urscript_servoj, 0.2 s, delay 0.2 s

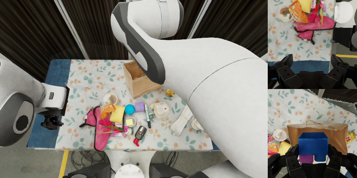R joints 24 11 -8 -98 4 109 -55, 592 -69 343, -1 3 -100, 42 -91 -3, 60. L joints 1 -41 0 -155 -1 113 46, 326 254 311, -1 -2 -100, -100 -1 1, 85. Camera 194 -38 873, 39 2 -92, 2 -100 -1
servoj([0.4160, 0.1977, -0.1436, -1.7103, 0.0627, 1.9033, -0.9594]) # right
rq_move(75) # right
servoj([0.0136, -0.7160, -0.0002, -2.6969, -0.0172, 1.9743, 0.7993]) # left
rq_move(0) # left

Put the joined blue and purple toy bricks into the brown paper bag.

servoj([0.4083, 0.2511, -0.1451, -1.8042, 0.1014, 2.0361, -1.0059]) # right
rq_move(195) # right
